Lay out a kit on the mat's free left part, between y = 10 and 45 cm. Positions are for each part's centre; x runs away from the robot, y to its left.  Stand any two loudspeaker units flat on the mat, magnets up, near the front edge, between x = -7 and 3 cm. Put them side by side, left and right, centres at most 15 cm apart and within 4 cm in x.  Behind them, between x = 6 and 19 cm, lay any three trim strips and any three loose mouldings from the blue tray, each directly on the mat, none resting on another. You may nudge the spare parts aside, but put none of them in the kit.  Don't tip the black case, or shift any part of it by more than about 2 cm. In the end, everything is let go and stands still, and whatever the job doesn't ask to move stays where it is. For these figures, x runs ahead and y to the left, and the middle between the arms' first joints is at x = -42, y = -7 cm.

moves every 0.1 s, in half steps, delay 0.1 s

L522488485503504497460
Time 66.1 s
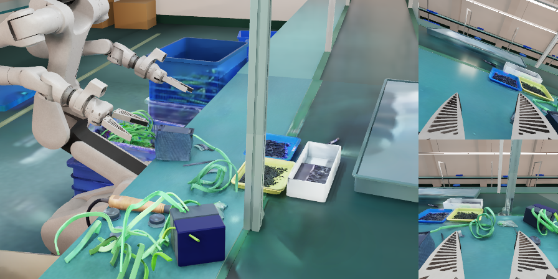C522 R446655645589536471469501405119e298613712 L485659770587540472485469406119e327614803

L545474469506508494460
L582464449510512493460e610626543
L610462436513512494460e668658535
L628476428516506497460
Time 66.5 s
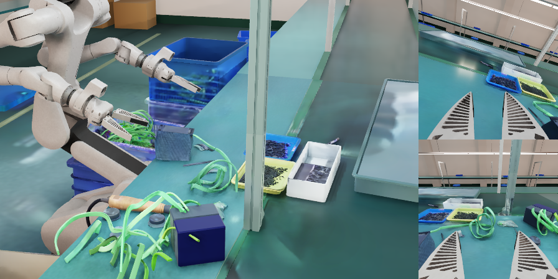C522 R446655645589536471469501405119e298613712 L496656763586540470480474406053e341629805

L638496438516498503481
L638520452516488512500
L636534459516482518500
L627546452513480521500
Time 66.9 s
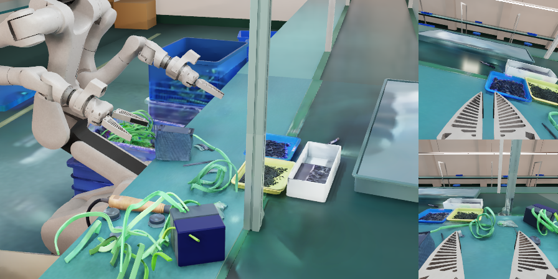C522 R446655645589536471469501405119e298613712 L521661752584550480485485402022e382653795

L620552443513480521500
L604560425511484522500
L593562410509488520500
L584564407508488518500e602456430
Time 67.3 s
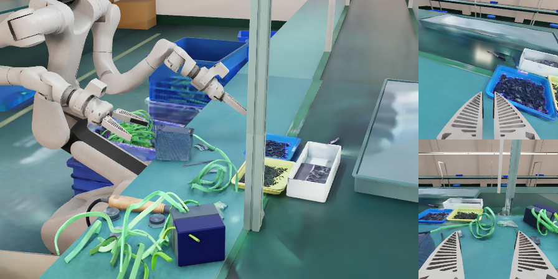C522 R446655645589536471469501405119e298613712 L543675742576565497501494400022e412651774

L574564403507490517500e600448443
L556548426504492511500
L543532443502494508500
L523514474
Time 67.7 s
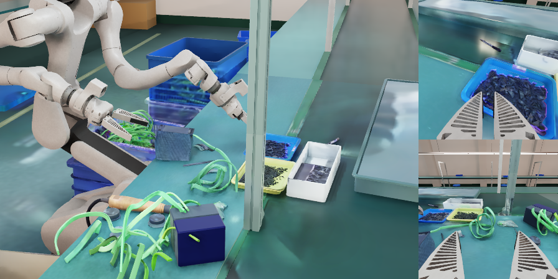C522 R446655645589536471469501405119e298613712 L555688725568573505508499400022e429643762

L510498491
L503496503
L502498506
L502500506
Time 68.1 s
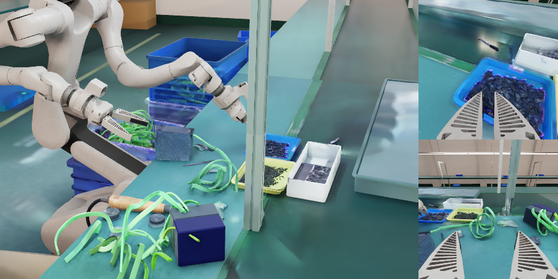C522 R446655645589536471469501405119e298613712 L557689723568573506509500400022e432640760

hold
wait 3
L508516500
L515530502
L515532502
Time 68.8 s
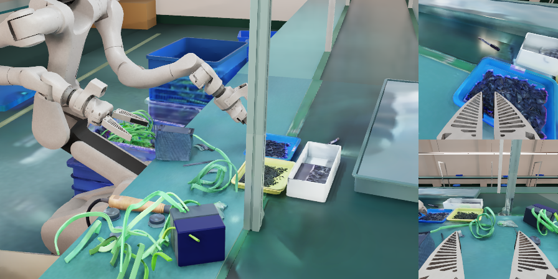C522 R446655645589536471469501405119e298613712 L558691723568573506509500400022e433640761

L513528502
L509522501e515500522
L507516502e515500522
L508510504
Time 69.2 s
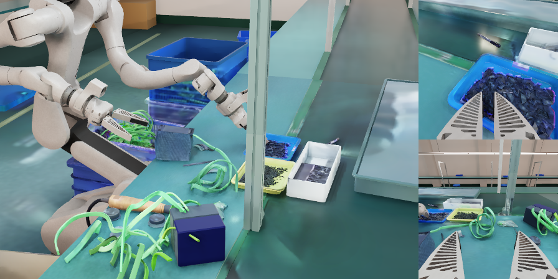C522 R446655645589536471469501405119e298613712 L560697724568573506510500400022e435640764

L503506497
L501504491
L499504490
L499502490
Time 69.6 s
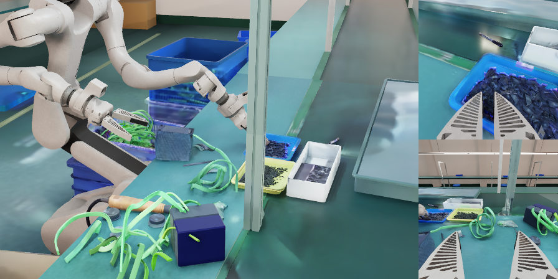C522 R446655645589536471469501405119e298613712 L561698725568573507510501401022e436640765

L499502490
L500504492
L500504492e508500512
L497504490e507500510
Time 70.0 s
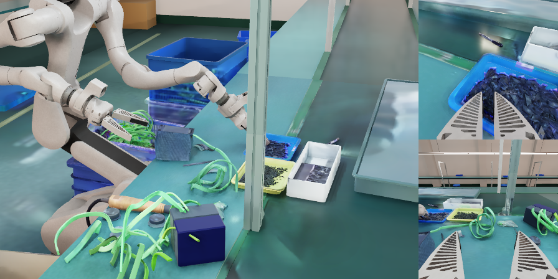C522 R446655645589536471469501405119e298613712 L562698724568573507510500401022e436640765

L499504498
L497504497
L496504495
L496502495
L496502495
L496502495
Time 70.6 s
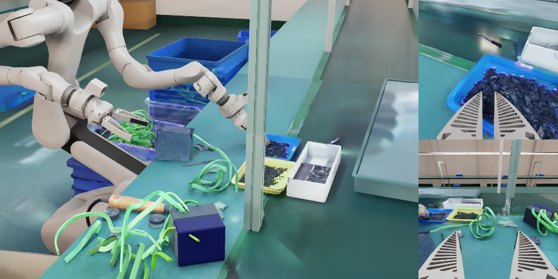C522 R446655645589536471469501405119e298613712 L562698724568573507510500400022e437640766

L499502496
hold
hold
L497502499500502500495
L497502499500502500495
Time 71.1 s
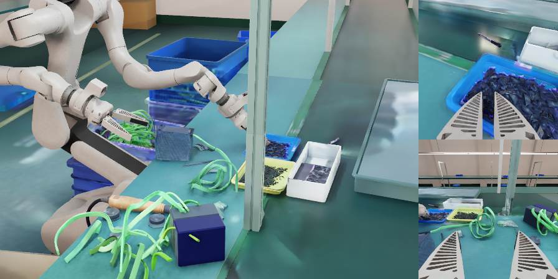C522 R446655645589536471469501405119e298613712 L562698724568573506509500400021e437640767

L498500501501500502491
L500500500501500502492
L501500502500500500494
L501500504500500500495
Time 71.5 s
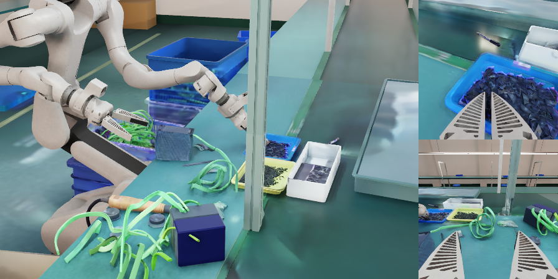C522 R446655645589536471469501405119e298613712 L561698723568574506509500400009e437640767

L501500504500500500495
L501500502500500500495
L501500502500498500505
hold
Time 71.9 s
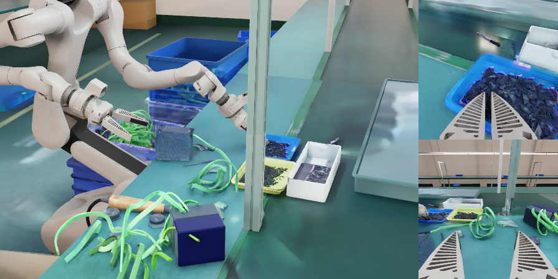C522 R446655645589536471469501405119e298613712 L561698723568573506509500400009e437640767

hold
hold
hold
L491474505500506500500
L484446509500512500500
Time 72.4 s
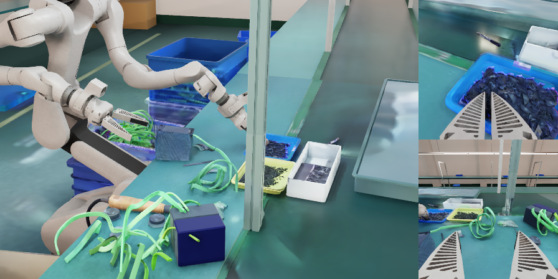C522 R446655645589536471469501405119e298613712 L561698723567574505508500400009e436641767

L453430523500518494500
L423428535501524489500
L397482545500516494500
L390528551
